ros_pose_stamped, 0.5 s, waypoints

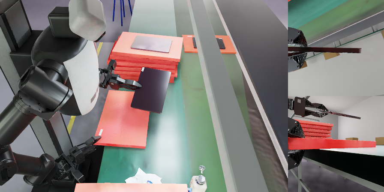R 65 -24 11, 67 74 0, 0 0 -100, 21. L 261 201 192, 98 -21 -3, -5 -36 93, 10. Camera 341 -747 1013, -4 73 -68, 100 6 0
right_pose: {position: {x: 0.0649, y: -0.0244, z: 0.0113}, orientation: {x: -0.661, y: 0.254, z: -0.253, w: 0.659}}
right_gripper: {position: 0.0214}
left_pose: {position: {x: 0.2611, y: 0.2010, z: 0.1923}, orientation: {x: 0.629, y: 0.342, z: 0.531, w: 0.452}}
left_gripper: {position: 0.0098}

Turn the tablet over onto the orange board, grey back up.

right_pose: {position: {x: 0.0650, y: -0.0245, z: 0.0113}, orientation: {x: -0.661, y: 0.253, z: -0.253, w: 0.659}}
right_gripper: {position: 0.0000}
left_pose: {position: {x: 0.2625, y: 0.2021, z: 0.1968}, orientation: {x: 0.701, y: 0.112, z: 0.659, w: 0.249}}
left_gripper: {position: 0.0000}
